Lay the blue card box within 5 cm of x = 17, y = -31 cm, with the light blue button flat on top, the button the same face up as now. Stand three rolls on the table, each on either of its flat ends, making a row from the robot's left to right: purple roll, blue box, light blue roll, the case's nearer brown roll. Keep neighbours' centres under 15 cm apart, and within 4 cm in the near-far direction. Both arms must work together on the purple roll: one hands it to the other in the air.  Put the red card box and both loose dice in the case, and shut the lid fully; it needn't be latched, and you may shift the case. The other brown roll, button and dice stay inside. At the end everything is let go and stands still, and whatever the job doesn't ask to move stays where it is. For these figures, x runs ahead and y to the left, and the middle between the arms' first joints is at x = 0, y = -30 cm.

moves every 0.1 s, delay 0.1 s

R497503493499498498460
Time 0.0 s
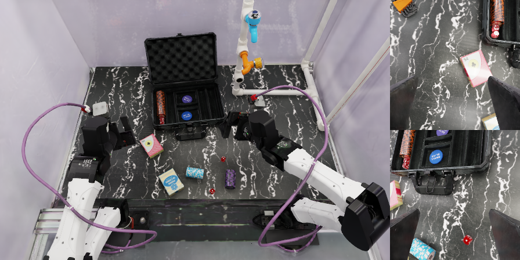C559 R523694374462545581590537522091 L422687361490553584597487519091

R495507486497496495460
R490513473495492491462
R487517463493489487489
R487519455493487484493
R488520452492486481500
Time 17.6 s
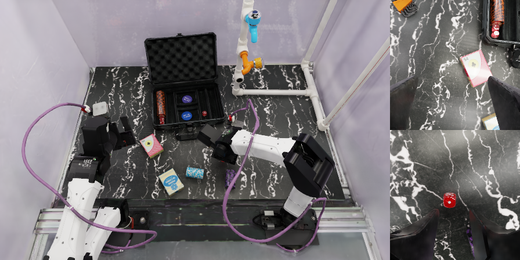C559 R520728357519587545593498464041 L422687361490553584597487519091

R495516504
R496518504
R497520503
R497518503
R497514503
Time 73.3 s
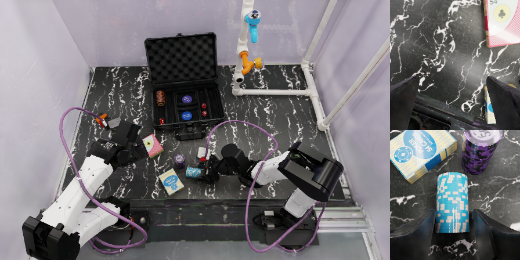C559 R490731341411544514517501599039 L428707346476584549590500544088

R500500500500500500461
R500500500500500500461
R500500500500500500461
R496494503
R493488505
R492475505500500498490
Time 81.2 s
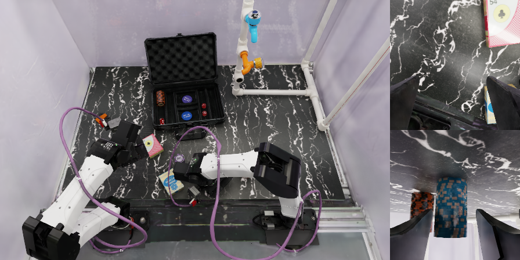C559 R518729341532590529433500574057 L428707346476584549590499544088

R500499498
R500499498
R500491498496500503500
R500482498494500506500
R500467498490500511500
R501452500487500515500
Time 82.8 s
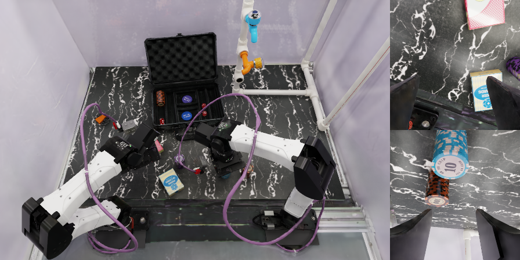C559 R530712346514599506474498597057 L445709342480586547592499540088

R526493500499529505500 L553510475499485501500
R526493500499529505500 L548510477500484501500
R525493500499529505500 L527516485501486501500
R524493500499529505500 L512519491502489501500
R524493500499529505500 L497516495502492502500
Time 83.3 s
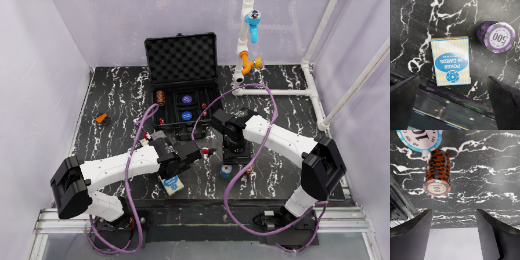C559 R539711349510599501510497599057 L466714335477588541587500549088

R524493500498528505500 L494512497502495502500
R524493500499528505500 L493509497502498504500
R523493500500528505500 L492507497501499504500
R522494499503527506500 L491507497501500505500
R521493500505527506500 L490506497501500505500
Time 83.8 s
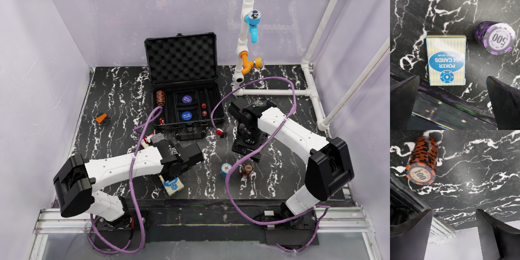C559 R549710351506600498544499590057 L466716335476588541584498554088

R521493501507527506500 L492505497501501505500
R519493505509527507500 L494503499501501503500
R518495508510527507500 L496501500
R518495510511527507500 L496500500
R517495511511527507500
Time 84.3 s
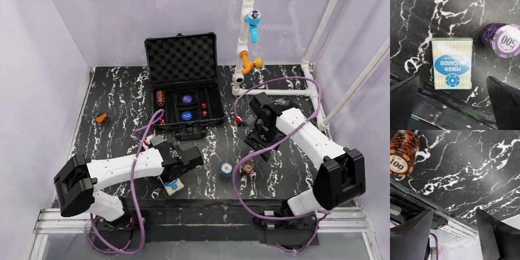C559 R559708351502600504572496569057 L464717335473587542585500553088

R517495512512527507500
R517495513512527507500
R517495513512527506500
R517495514513527506500
R518495515513526506500
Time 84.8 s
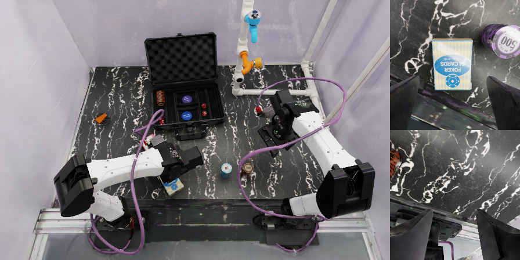C559 R568707353500599514591494541057 L464717335473586542585500553088

R518495515513526506500
R519494516513527506500
R518494516513526506500
R517494516513525506500
R514494515512521505500
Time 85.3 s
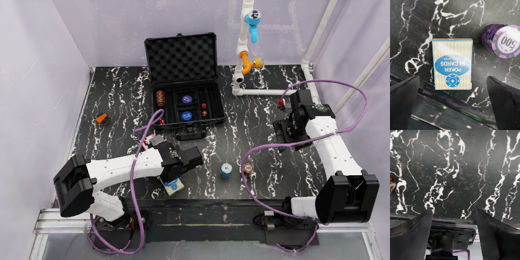C559 R577706356502597523600496508057 L464717335473586543585500553088

R511494515511517504500
R506495513509511503500
R502496512508506502500
R500496510507503501500
R499496509507502501500
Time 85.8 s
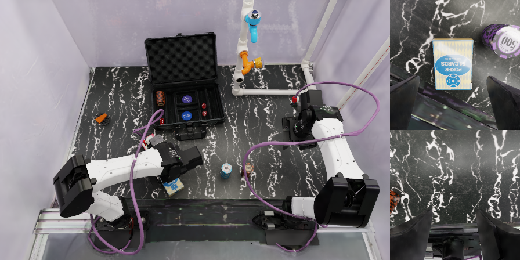C559 R579706357503596527600499494057 L464717335473586543585500553088

R500495509506501501500
R500495508506501501500
R500496508505501500500
R500497506504501500500
R500499503
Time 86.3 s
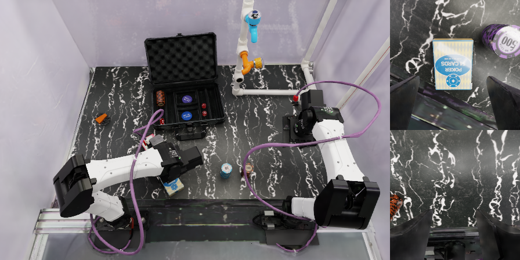C559 R579705359503595532600500493057 L464717335473586543585500553088

hold
hold
hold
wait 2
L501509500
L501518499
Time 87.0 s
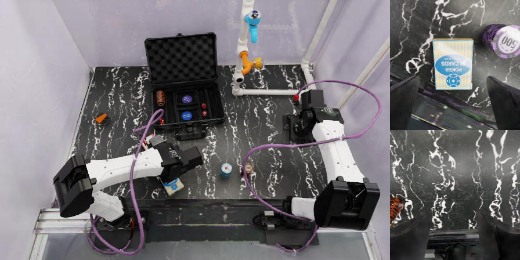C559 R579705359503594533600500492057 L464717334473586542585501553088

L502526500
L506527502
L509525503
L511522504501499497500
L511516504501500497500
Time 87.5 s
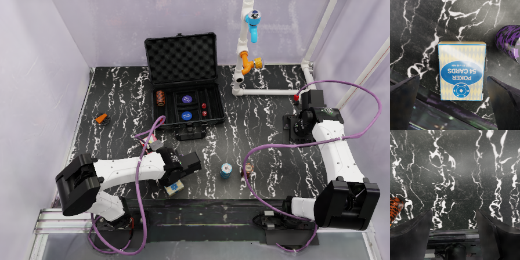C559 R579705359503594533600500492057 L461726333470586541585504553088

L511514504501500497500
L509512503501500497500
L508513502501500497500
L507513502
L507513502
